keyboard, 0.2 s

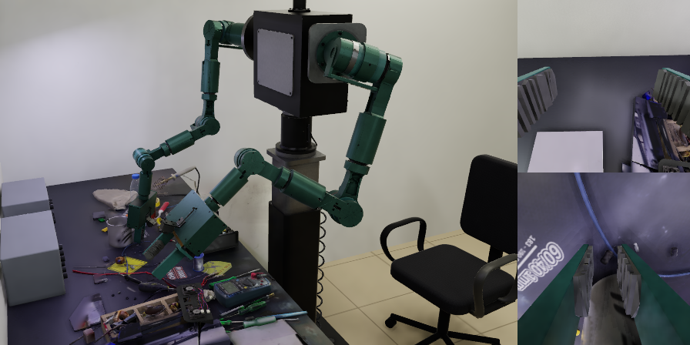R -443 881 1714, -18 98 4, -20 0 -98, 20. L -220 556 968, -70 65 -31, -40 1 92, 80. Base. Camera 900, 0 34 94, 100 0 0

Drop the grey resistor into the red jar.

R> a1 r1 s2 x20
